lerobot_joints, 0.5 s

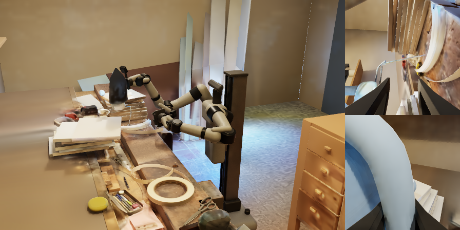R joints -55 1 6 -99 29 61 -12, 693 -48 378, 84 54 -1, 54 -84 -3, 28. L joints -31 75 -15 -131 1 -34 -21, 466 48 195, 31 -94 -17, -13 14 -98, 35. Torso joints 400. Base. Camera 870 1954 913, -25 -91 -34, -96 26 0
{"right_j1.pos": -54.8, "right_j2.pos": 1.4, "right_j3.pos": 6.2, "right_j4.pos": -99.2, "right_j5.pos": 29.0, "right_j6.pos": 61.0, "right_j7.pos": -12.3, "right_grip.pos": 32, "left_j1.pos": -30.7, "left_j2.pos": 75.0, "left_j3.pos": -15.1, "left_j4.pos": -131.3, "left_j5.pos": 0.5, "left_j6.pos": -34.4, "left_j7.pos": -21.5, "left_grip.pos": 39, "t1.pos": 400.0, "forward.pos": 0.0, "left.pos": 0.0, "turn_left.pos": 0.0}

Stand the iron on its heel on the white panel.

{"right_j1.pos": -60.9, "right_j2.pos": -6.5, "right_j3.pos": 3.0, "right_j4.pos": -83.2, "right_j5.pos": 21.8, "right_j6.pos": 51.9, "right_j7.pos": -8.0, "right_grip.pos": 0, "left_j1.pos": -30.7, "left_j2.pos": 75.0, "left_j3.pos": -15.1, "left_j4.pos": -131.3, "left_j5.pos": 0.5, "left_j6.pos": -34.4, "left_j7.pos": -21.5, "left_grip.pos": 40, "t1.pos": 400.0, "forward.pos": 0.0, "left.pos": 0.0, "turn_left.pos": 0.0}
